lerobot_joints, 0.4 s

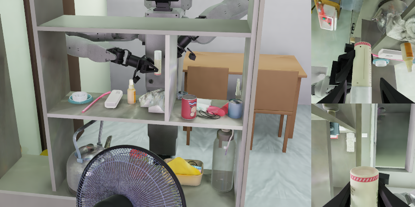R joints -75 -71 87 140 106 10 -14, 350 4 507, 12 96 -26, -99 12 -1, 33. L joints -13 129 25 -142 -70 -21 -16, 342 55 564, 16 -67 -73, 96 27 -2, 45. Camera 2165 284 1066, -92 -14 -37, -16 99 0
{"right_j1.pos": -75.1, "right_j2.pos": -70.6, "right_j3.pos": 87.0, "right_j4.pos": 140.0, "right_j5.pos": 105.8, "right_j6.pos": 10.5, "right_j7.pos": -13.9, "right_grip.pos": 37, "left_j1.pos": -12.8, "left_j2.pos": 129.2, "left_j3.pos": 25.1, "left_j4.pos": -142.3, "left_j5.pos": -69.9, "left_j6.pos": -20.7, "left_j7.pos": -15.8, "left_grip.pos": 50}

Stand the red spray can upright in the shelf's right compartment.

{"right_j1.pos": -74.8, "right_j2.pos": -81.1, "right_j3.pos": 87.2, "right_j4.pos": 142.4, "right_j5.pos": 105.3, "right_j6.pos": 8.3, "right_j7.pos": -14.5, "right_grip.pos": 24, "left_j1.pos": -5.8, "left_j2.pos": 132.2, "left_j3.pos": 20.7, "left_j4.pos": -143.5, "left_j5.pos": -54.7, "left_j6.pos": -30.6, "left_j7.pos": -4.7, "left_grip.pos": 51}
